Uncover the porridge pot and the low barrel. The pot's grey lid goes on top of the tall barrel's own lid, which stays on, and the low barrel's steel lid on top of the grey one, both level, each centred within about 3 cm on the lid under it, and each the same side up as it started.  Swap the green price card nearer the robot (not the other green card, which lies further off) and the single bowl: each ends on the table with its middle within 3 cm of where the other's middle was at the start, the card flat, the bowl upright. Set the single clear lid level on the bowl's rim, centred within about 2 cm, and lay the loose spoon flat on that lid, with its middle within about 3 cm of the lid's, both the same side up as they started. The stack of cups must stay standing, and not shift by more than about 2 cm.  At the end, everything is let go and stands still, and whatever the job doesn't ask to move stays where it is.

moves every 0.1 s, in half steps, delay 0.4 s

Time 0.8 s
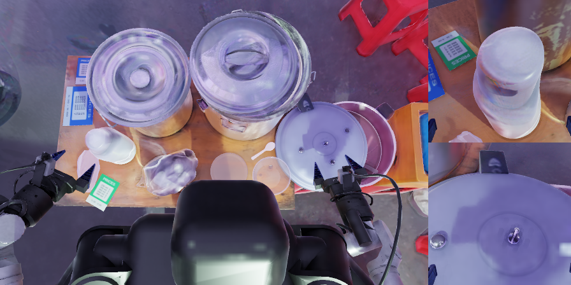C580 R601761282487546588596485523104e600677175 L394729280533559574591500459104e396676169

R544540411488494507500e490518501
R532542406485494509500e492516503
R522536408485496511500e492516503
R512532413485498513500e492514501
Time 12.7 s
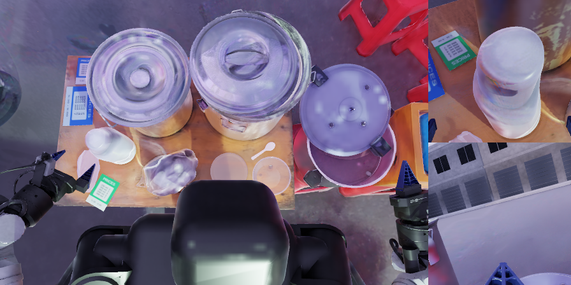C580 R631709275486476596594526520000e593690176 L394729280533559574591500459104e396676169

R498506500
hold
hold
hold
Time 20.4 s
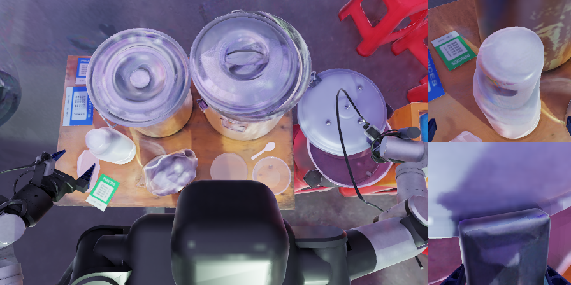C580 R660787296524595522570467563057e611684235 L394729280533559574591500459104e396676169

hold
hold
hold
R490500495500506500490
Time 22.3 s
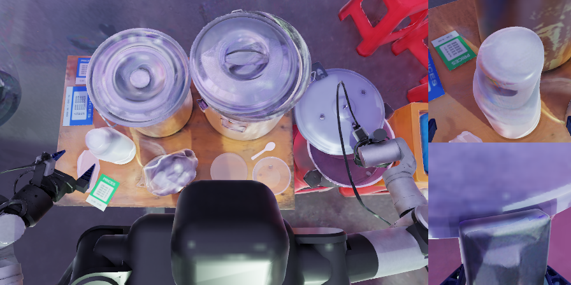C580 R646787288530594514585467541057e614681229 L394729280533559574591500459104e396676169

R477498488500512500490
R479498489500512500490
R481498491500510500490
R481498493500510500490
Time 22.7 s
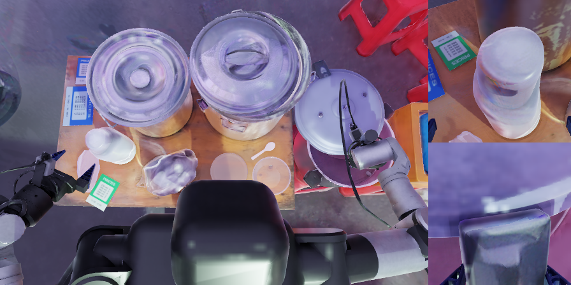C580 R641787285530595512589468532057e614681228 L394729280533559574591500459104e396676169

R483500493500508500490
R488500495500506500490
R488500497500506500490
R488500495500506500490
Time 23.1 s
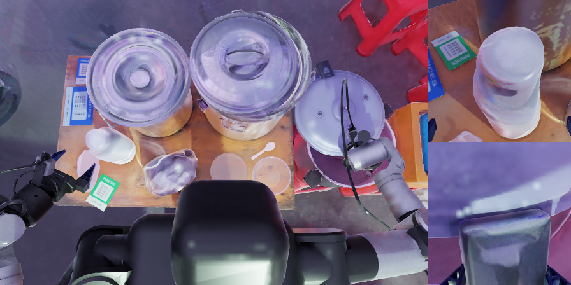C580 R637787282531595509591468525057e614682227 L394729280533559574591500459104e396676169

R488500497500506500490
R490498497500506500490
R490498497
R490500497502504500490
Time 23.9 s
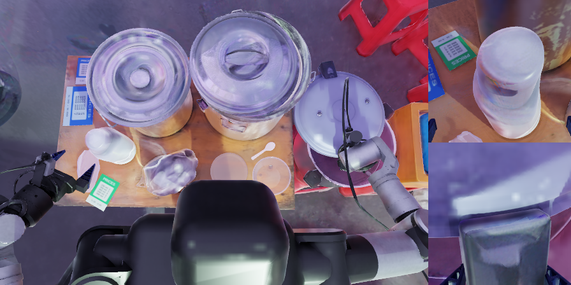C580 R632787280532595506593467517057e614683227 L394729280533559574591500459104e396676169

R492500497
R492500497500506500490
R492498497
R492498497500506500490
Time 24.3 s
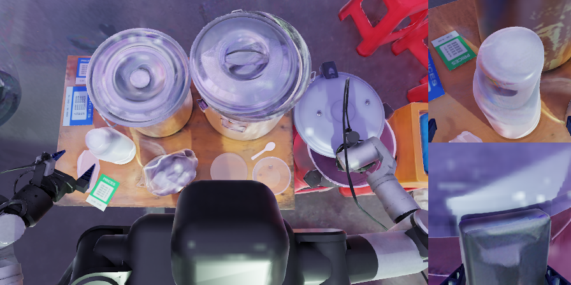C580 R631787279532595505593467514057e614683226 L394729280533559574591500459104e396676169

R496500496
hold
hold
hold
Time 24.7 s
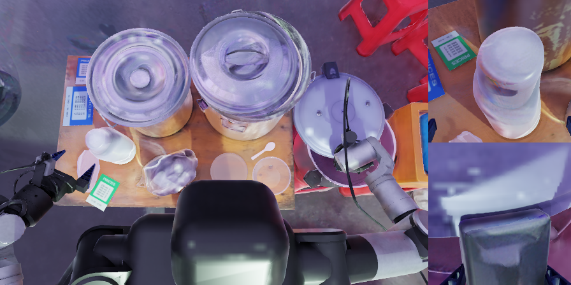C580 R629787278532595504594467511057e613684226 L394729280533559574591500459104e396676169

hold
R500500500500500500533
R500500500500500500533
R500500500500500500528
R500500502500500500509
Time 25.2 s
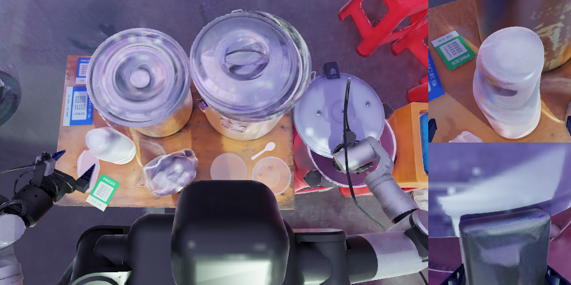C580 R628787278532595503594467510057e613684226 L394729280533559574591500459104e396676169

hold
hold
hold
hold
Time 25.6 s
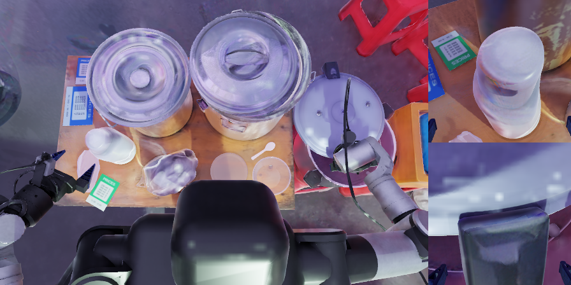C580 R628787278532595503594467510088e613684226 L394729280533559574591500459104e396676169

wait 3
R500498498502498502500e503494492
R502498494504490506500e510484477
R505492486509478509500e517468459
R505484484511470511500e520454444
R499476484513464513500e520444442
R487466491515460513500e517436449
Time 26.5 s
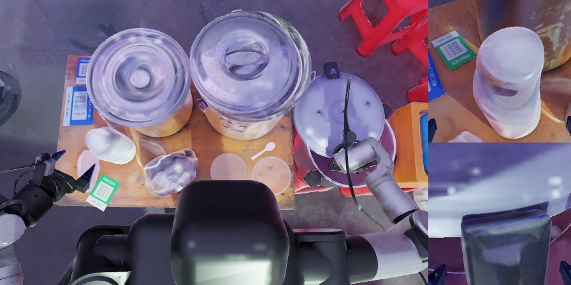C580 R628787278530595506594469513088e614682224 L394729280533559574591500459104e396676169

R478460494515458509500e513432457
R470462498513460507500e510438469
R468470496509468507500e505450482
R478480498506482504500e503468490
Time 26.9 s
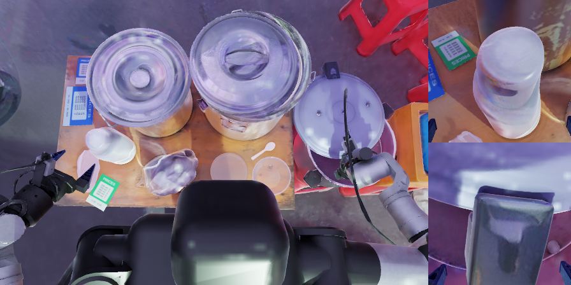C580 R627783276519596519592475531088e617674215 L394729280533559574591500459104e396676169

R492492497502492502500e502486496
hold
hold
hold
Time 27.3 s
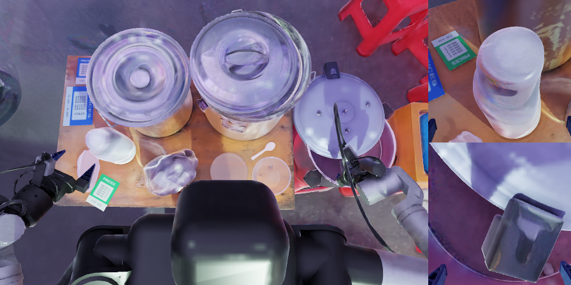C580 R622777276508595531583477551088e619663210 L394729280533559574591500459104e396676169

hold
hold
hold
R502502502502502500500e500502498
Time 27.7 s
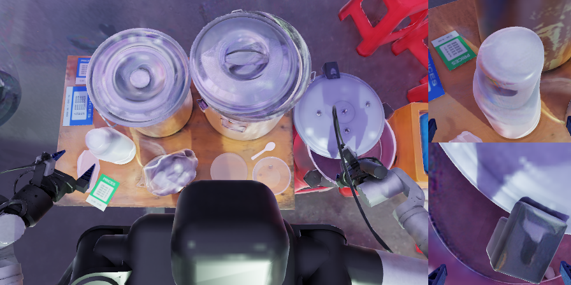C580 R621776276506595532582477553088e619662209 L394729280533559574591500459104e396676169

R505506508506506502500e500506496
R509512509510510505500e497510492
R513516511517514509500e497512488
R519518515521518511500e497514486
R521522509523520512500e495518484
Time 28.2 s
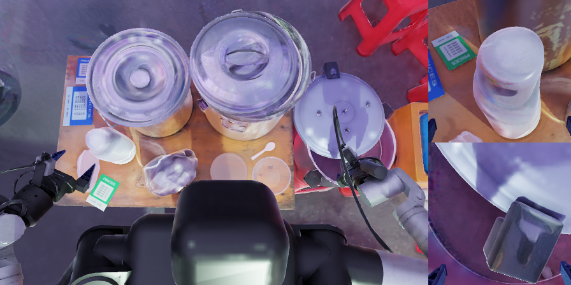C580 R622776277507594533582476552088e619662209 L394729280533559574591500459104e396676169

R522520506525520514500e495520482
R522520500525518516500e493520480
R522518496525518516500e493522480
R517514489525518518500e491522481
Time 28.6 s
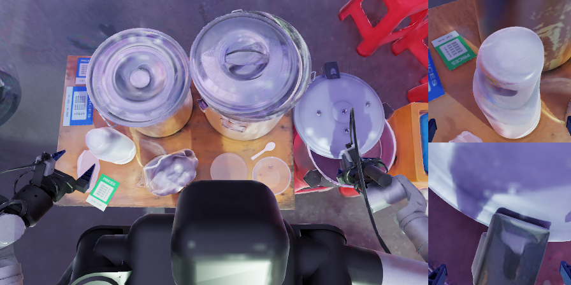C580 R624778281505589545589476539088e618664207 L394729280533559574591500459104e396676169

R511510481523516518500e491520481
R508508475521512519500e491520479
R500506474519508519500e491520481
R498504470515508517500e491518483
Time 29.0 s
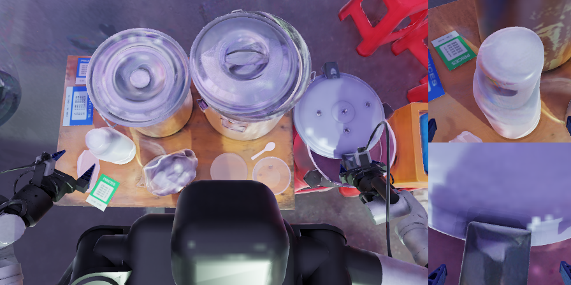C580 R628781282501579561595481523088e617668203 L394729280533559574591500459104e396676169

R494502472513506517500e491514485
R492500474511504515500e493512488
R494502478507502510500e495510490
R495502486504502506500e496506494
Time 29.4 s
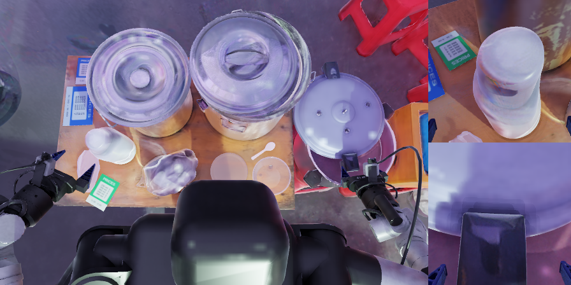C580 R629781279496568573599491513088e615672200 L394729280533559574591500459104e396676169

R495502492e498504496
R498502496
hold
hold
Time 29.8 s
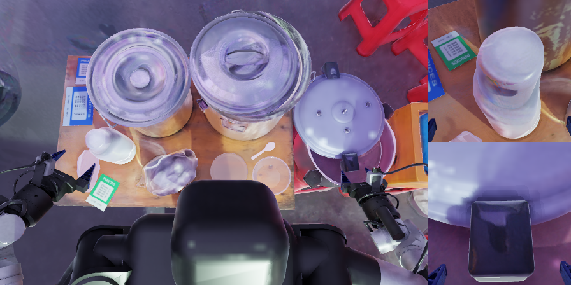C580 R628781275492562578599499511088e614674197 L394729280533559574591500459104e396676169

hold
R500504504e498508504
R509512517506502500500e495526508
R514520535512502499500e487550519
R513530547514502501500e482566529
R504534558514500501500e477574540
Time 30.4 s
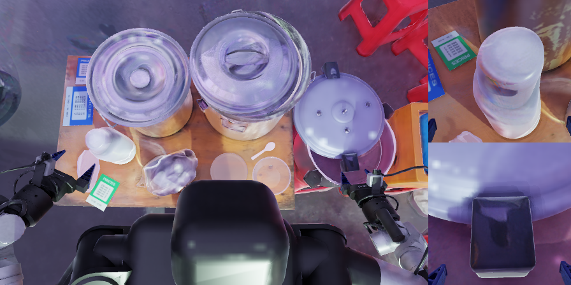C580 R628781274492562578599500510088e613676198 L394729280533559574591500459104e396676169

R492536563514498501500e473572548
R482534563512496501500e471564550
R480528552508496501500e475550546
R484516535e484528529
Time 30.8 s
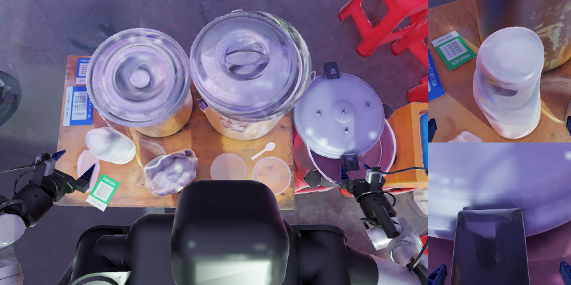C580 R629786281493555583600499509088e611684201 L394729280533559574591500459104e396676169

R495506514e495510512
hold
hold
hold
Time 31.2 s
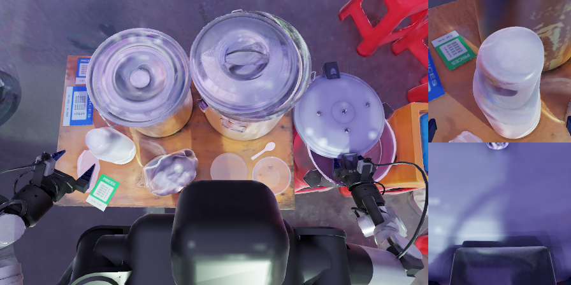C580 R626792292490549587599500512088e606696210 L394729280533559574591500459104e396676169

hold
R500500502500498500460
R500500500500498500460
R500498500500500500460
R500500500500500500460
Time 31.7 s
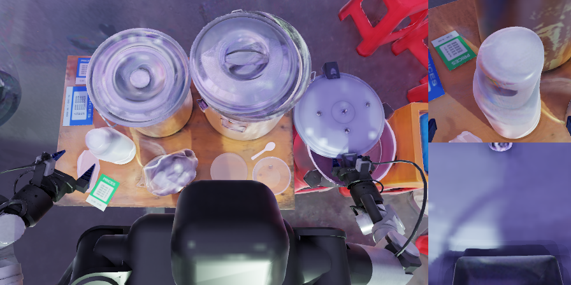C580 R625792293490548587599500512088e606697211 L394729280533559574591500459104e396676169

R500500500500500500460
R500500500500500500460
R500500500500500500460
hold
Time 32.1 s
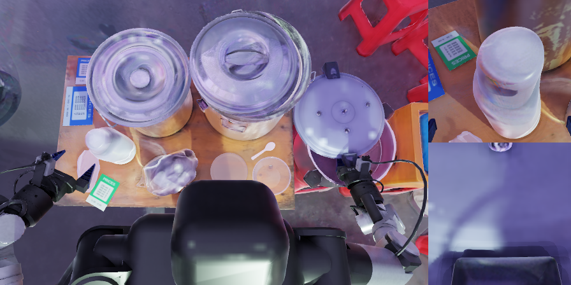C580 R625792293490549587599500512054e606697211 L394729280533559574591500459104e396676169

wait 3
R500476500506500502490
R500452500512500501490
R502436500516500503490
R505422512520500503490
R511410513522500502490
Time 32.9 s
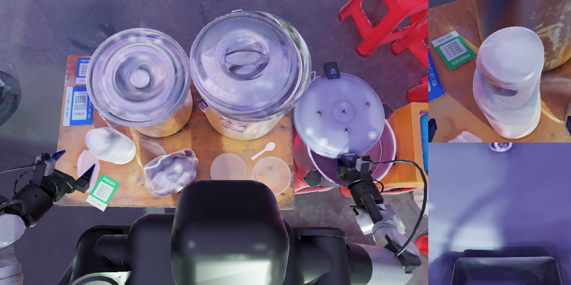C580 R625792293490548587599500512054e606696211 L394729280533559574591500459104e396676169

R515404511522500502490
R521394509524500502490
R522390506524500502490
R525380508524500502490
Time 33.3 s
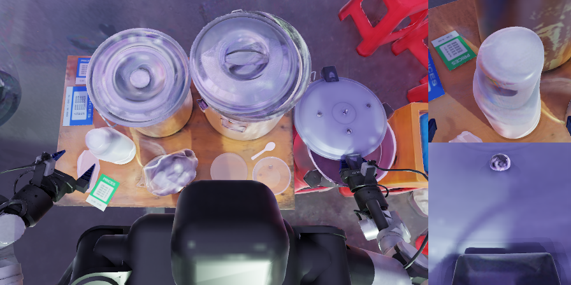C580 R626780291489539591599500512054e608690204 L394729280533559574591500459104e396676169

R525372510524498502490
R523364516520494503490
R523362518514492503490
R521366513510490501490
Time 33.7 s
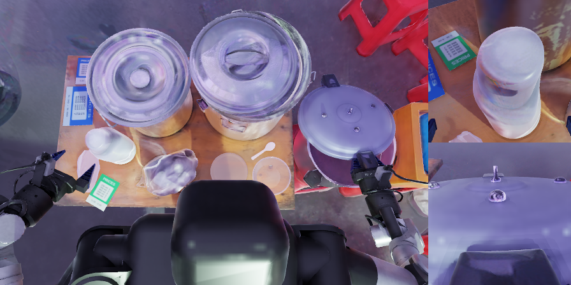C580 R631762290489528595599500511054e612681199 L394729280533559574591500459104e396676169

R519368513510490501490
R517368515510490501490
R517368515510490501490
R517370513508490501490
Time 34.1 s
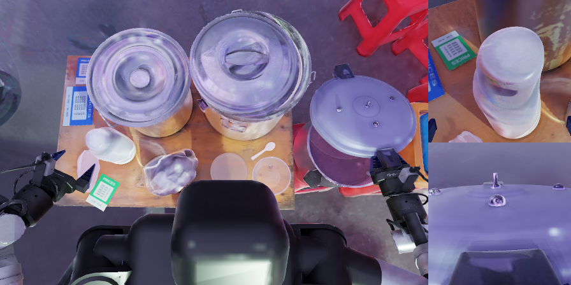C580 R636741290486522597599500514054e615668198 L394729280533559574591500459104e396676169

R519370511508490501490
R519372511508490501490
R521370511510492501490
R523368510510492499490
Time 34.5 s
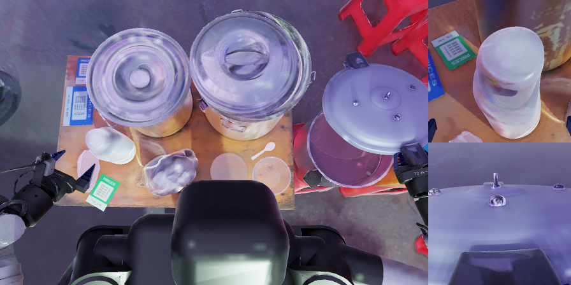C580 R640718290480520596598500520054e618649201 L394729280533559574591500459104e396676169

R525364508510492499490
R517410509510494499490
R507454510510498497490
R498482506e499504492
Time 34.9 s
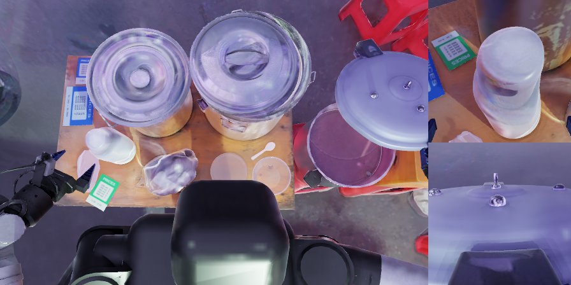C580 R644697291474519595596502526054e616637204 L394729280533559574591500459104e396676169

R497480508506500502490
R499474510508500503490
R501474510508500501490
R498484506
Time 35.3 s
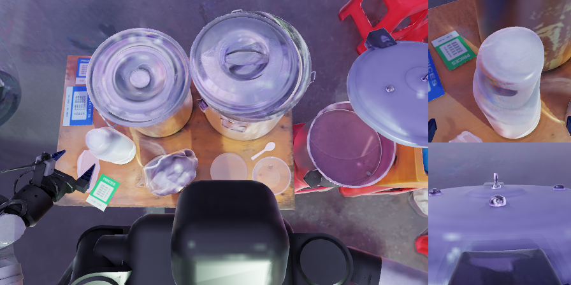C580 R647686291471519594596500529054e615634202 L394729280533559574591500459104e396676169

R498490504
R500494502
hold
hold
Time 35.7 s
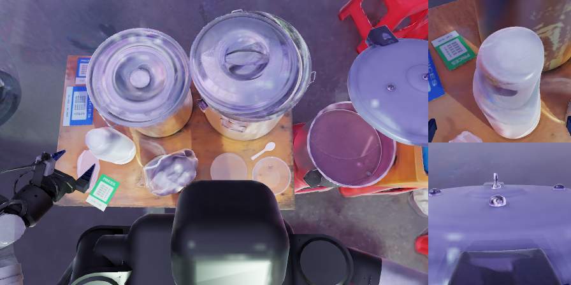C580 R647683292471516595596500529054e615635202 L394729280533559574591500459104e396676169

hold
hold
R496500500502500502490e500502496
R486504507508502503490e499510488
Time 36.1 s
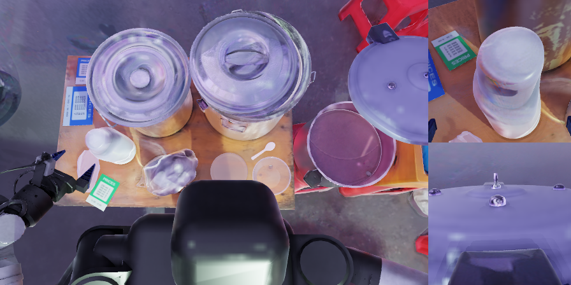C580 R647682292471515595596500529054e615635201 L394729280533559574591500459104e396676169

R471508516514504505490e498520476
R454510527521504509490e498530468
R434510537525504514490e500544466
R413510546527502518490e500556468
R393506549525498520490e500566472
R377498553525494520490e499570480
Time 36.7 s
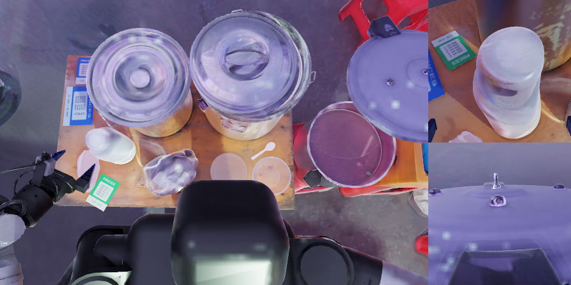C580 R643683294473507596596500527054e615638198 L394729280533559574591500459104e396676169

R371486553525490520490e499570490
R375480547521488519490e500564498
R394478533515490515490e498550500
R429482519509492509490e498530500
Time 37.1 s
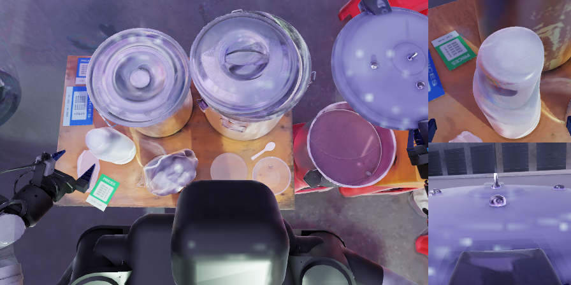C580 R627685303476487596597506524054e614649192 L394729280533559574591500459104e396676169

R464490506504494504490e500512502
R484496501
R488500499
R488498499
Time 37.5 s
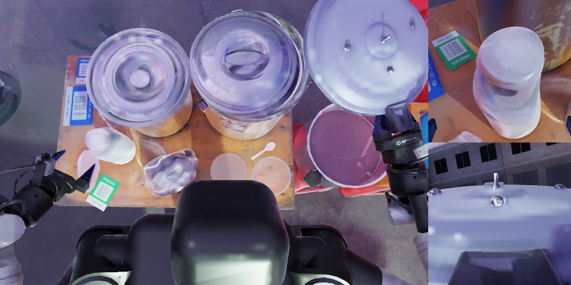C580 R607682311475472593594514530054e614660190 L394729280533559574591500459104e396676169

R488496499
R490496499
R494496500
hold
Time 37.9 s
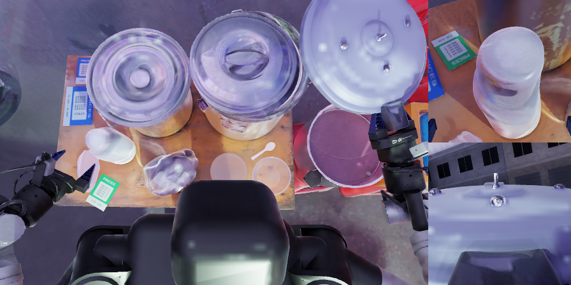C580 R605682311474471592594515531054e614661190 L394729280533559574591500459104e396676169

hold
hold
hold
hold
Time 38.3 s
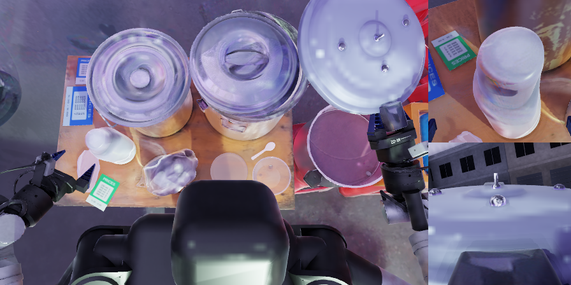C580 R604682311473471592594515532054e614661191 L394729280533559574591500459104e396676169

R463498515500492498490e505502512
R373494541498470494490e515502541
R269486552493448486490e525498574
R219478529494436476490e526490588
R245474494500442474490e520484581
R336484479501462482490e510486553
R435498488499486492490e504494522
R492506501
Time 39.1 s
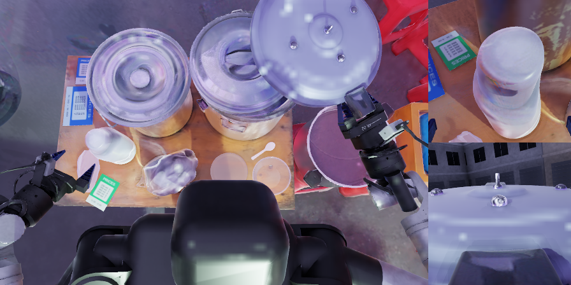C580 R574680319450477583584509553054e617661200 L394729280533559574591500459104e396676169

R504510502
R502508500
R502506500
R502506500
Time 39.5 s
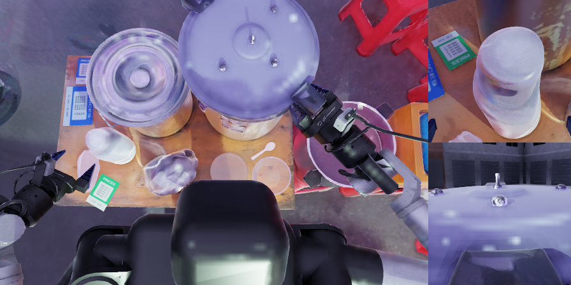C580 R545676317430482569570499571054e620659210 L394729280533559574591500459104e396676169

R502506500
hold
hold
hold
hold
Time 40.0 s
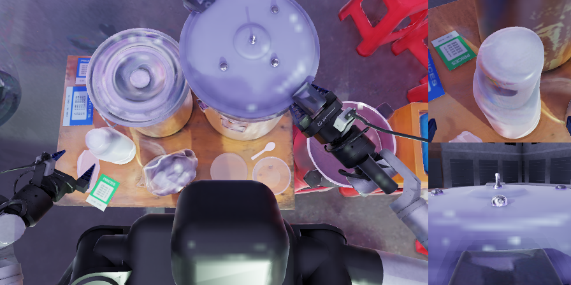C580 R545677317430483570571500571054e620659210 L394729280533559574591500459104e396676169

R504510502e500506500
R510534505498502502490e498526500
R511562507496502504490e496548504
R500580504494500504490e493560509
R486578499494498504490e491556513
